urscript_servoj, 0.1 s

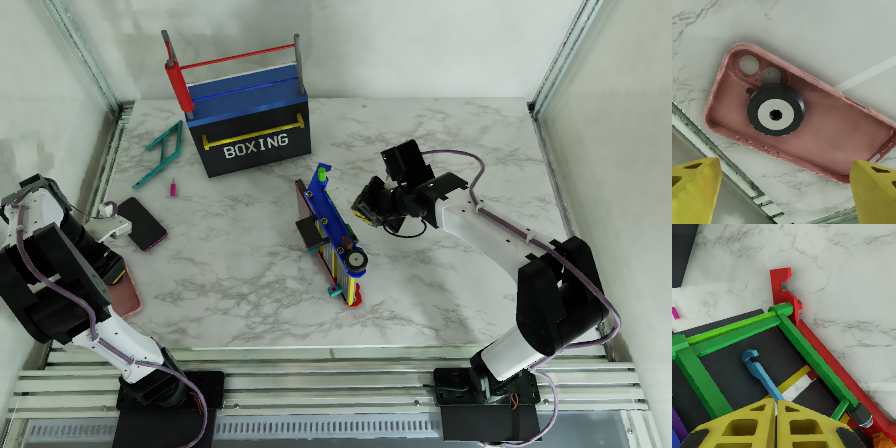R joints 30 89 64 -30 -19 62, 322 -63 145, 32 55 -77, -34 -69 -63, 0. L joints 37 97 67 -61 -1 67, 235 475 73, -2 -1 -100, -52 -85 2, 65. Camera -170 -5 946, 50 -1 -87, -1 -100 1
servoj([0.5290, 1.5620, 1.1253, -0.5200, -0.3348, 1.0852]) # right
rq_move(255) # right
servoj([0.6449, 1.6892, 1.1731, -1.0725, -0.0104, 1.1703]) # left
rq_move(77) # left

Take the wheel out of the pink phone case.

servoj([0.5042, 1.5582, 1.1664, -0.5931, -0.3720, 1.0438]) # right
servoj([0.6467, 1.7196, 1.1407, -0.9921, -0.0108, 1.1696]) # left
rq_move(75) # left
